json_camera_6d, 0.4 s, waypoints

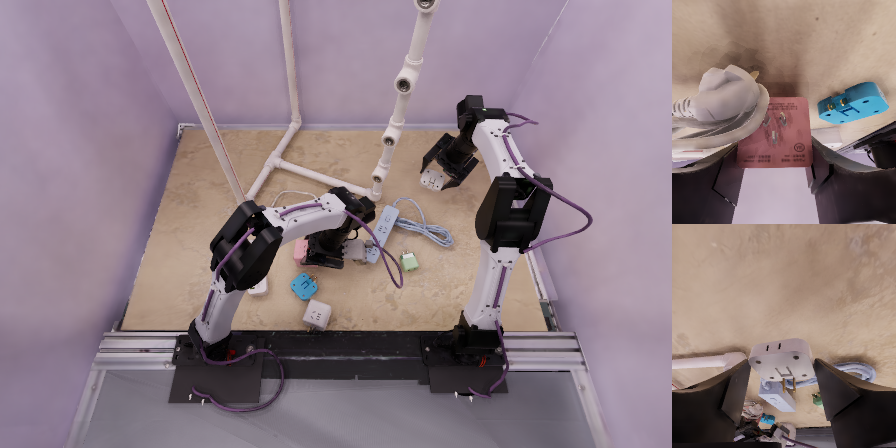R 289 -137 934, -9 27 96, 74 66 -12, 71. L -78 79 881, -31 47 83, -7 86 -51, 60. Camera 855, 0 -48 -88
{"right": {"position": [0.289, -0.137, 0.934], "rotation": [0.668, -0.699, 0.256, 0.739, 0.664, -0.116], "gripper": 0.071}, "left": {"position": [-0.078, 0.079, 0.881], "rotation": [0.949, 0.214, 0.230, -0.069, 0.857, -0.510], "gripper": 0.060}}

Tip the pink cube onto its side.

{"right": {"position": [0.289, -0.137, 0.935], "rotation": [0.666, -0.701, 0.257, 0.741, 0.661, -0.117], "gripper": 0.030}, "left": {"position": [-0.080, 0.078, 0.893], "rotation": [0.930, 0.238, 0.280, -0.077, 0.871, -0.486], "gripper": 0.020}}
